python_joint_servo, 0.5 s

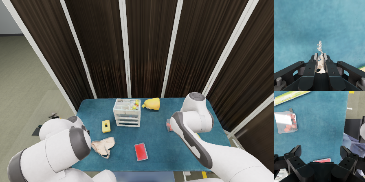R joints 6 -41 -5 -154 -3 113 48, 326 -245 307, 0 0 -100, -100 -1 0, 85. L joints 38 1 -12 -156 1 158 -100, 358 431 82, 0 1 -100, 99 -17 0, 11. Camera -62 26 1079, 70 0 -72, -1 -100 -2
right.servo_j([0.098, -0.724, -0.080, -2.691, -0.054, 1.968, 0.841])
right.gripper.move(0.085)
left.servo_j([0.671, 0.020, -0.202, -2.729, 0.024, 2.754, -1.738])
left.gripper.move(0.011)

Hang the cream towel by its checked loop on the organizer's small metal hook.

left.servo_j([0.701, -0.029, -0.230, -2.759, -0.021, 2.730, -1.681])
left.gripper.move(0.000)
